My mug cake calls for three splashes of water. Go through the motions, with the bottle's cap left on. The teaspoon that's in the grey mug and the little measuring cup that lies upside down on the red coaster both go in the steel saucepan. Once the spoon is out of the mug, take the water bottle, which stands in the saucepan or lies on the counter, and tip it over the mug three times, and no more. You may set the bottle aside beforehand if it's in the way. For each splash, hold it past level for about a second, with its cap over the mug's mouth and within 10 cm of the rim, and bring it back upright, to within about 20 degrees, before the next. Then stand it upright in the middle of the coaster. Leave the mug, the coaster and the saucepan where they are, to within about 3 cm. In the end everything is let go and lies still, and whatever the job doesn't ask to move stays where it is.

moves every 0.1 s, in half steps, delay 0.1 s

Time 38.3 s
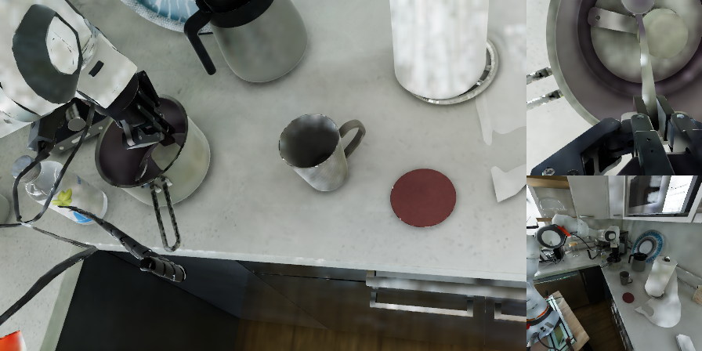C556 R402647352508600499492502600013e417561236

R495514496
R495510496
R495506496
R495506496
R495506496
R495506496
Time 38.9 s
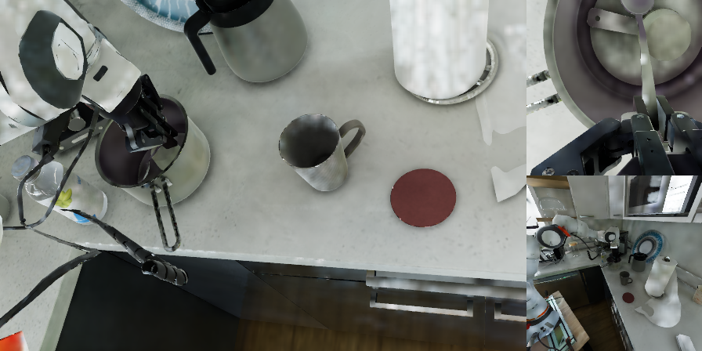C556 R401648352508600499492501600013e417561236

R496504493
R498502492
R499502491
R498502492
R499500494
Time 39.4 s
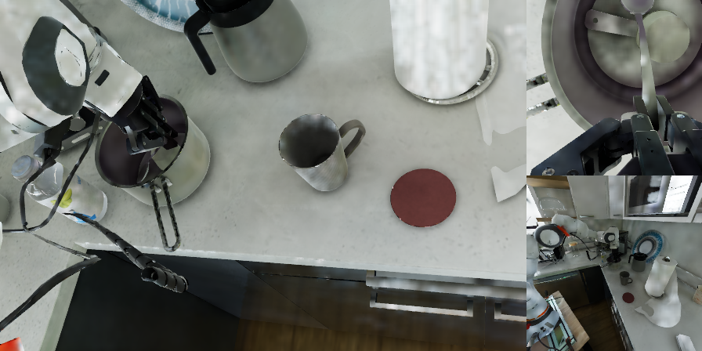C556 R401648352507600501492500600013e417560235

hold
hold
hold
hold
hold
R501500502500500500529
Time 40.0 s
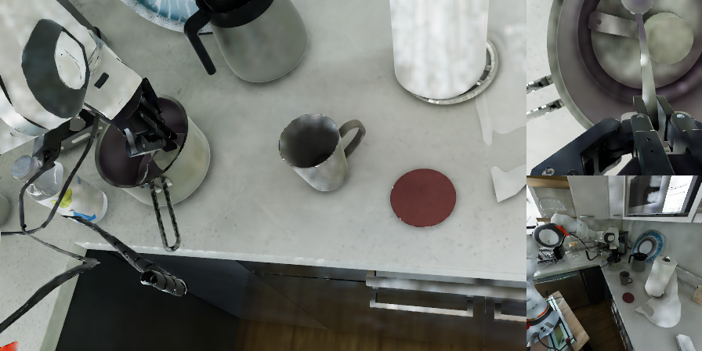C556 R401648351507600501492500600013e417559235

R501500502500500500529
R501498502500500500528
R502498503500500500519
R505482504500500500510
R505468504
